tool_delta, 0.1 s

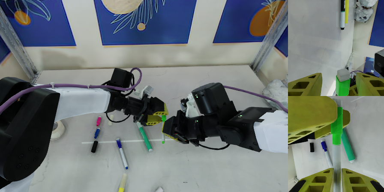R 66 462 281, -67 68 30, 70 71 -6, 8. L 63 469 347, 92 39 -7, 39 -92 0, 38. Camera 560, 0 73 68, 100 0 0

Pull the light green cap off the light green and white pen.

R500500500500500500492 L497501504500499500501
